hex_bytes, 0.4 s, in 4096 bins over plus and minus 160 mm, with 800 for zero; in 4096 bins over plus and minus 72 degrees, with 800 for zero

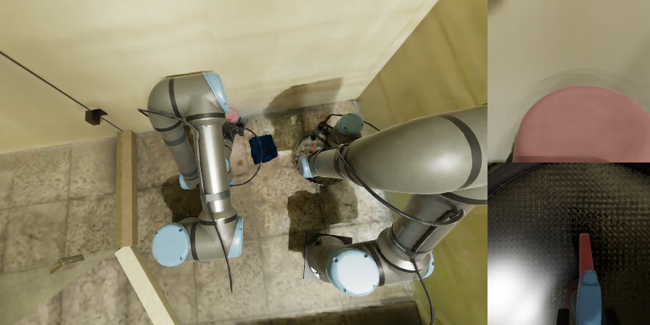R 303 991 289, 0 100 0, 64 0 77, 26. L -120 955 458, 11 44 89, 99 1 -12, 81. Camera 1059, -6 97 25, 100 6 0

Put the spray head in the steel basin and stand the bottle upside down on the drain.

8028087F18067FB8007B37F57FA7FA7FE806800000
